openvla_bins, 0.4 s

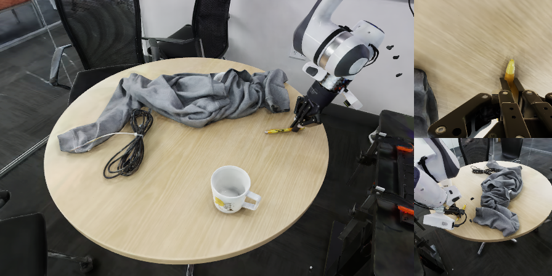R 291 -36 869, -35 70 62, 13 70 -71, 10. Camera 604, 0 -71 -71

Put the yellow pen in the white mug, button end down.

118 106 97 155 130 97 0
